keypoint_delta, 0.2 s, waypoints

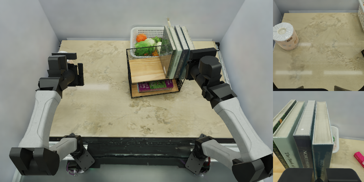R 237 652 481, -15 38 91, 99 1 16, 0. L -288 719 457, 1 68 73, 100 0 -1, 61. Camera 939, 0 87 49, 100 -1 0

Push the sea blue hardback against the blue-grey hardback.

R499512519502510496502509496 L500500500496500500505500500
